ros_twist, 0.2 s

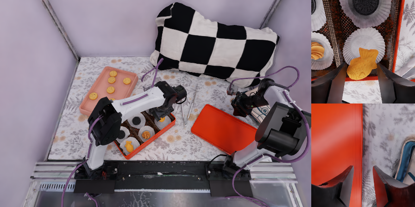R 290 -388 73, 28 42 -86, 84 -54 2, 34. L 257 1 92, 30 20 -93, 59 -81 1, 47. Camera -123 11 857, 51 2 -86, 1 -100 -2

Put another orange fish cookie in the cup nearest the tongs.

right_twist: {linear: {x: 0.000, y: 0.000, z: 0.000}, angular: {x: 0.00, y: 0.00, z: 0.00}}
right_gripper: {position: 0.034}
left_twist: {linear: {x: -0.005, y: -0.013, z: -0.064}, angular: {x: 0.03, y: 0.01, z: 0.01}}
left_gripper: {position: 0.040}
